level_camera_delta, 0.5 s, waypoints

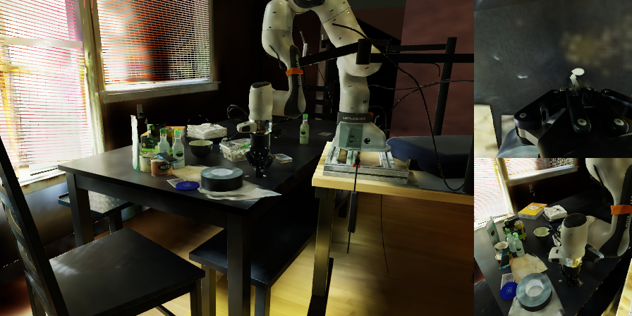R 88 414 1240, 0 100 0, 79 0 -61, 9. Camera 427, 0 27 96, 100 0 0

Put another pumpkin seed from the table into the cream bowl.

R502497501500500500491
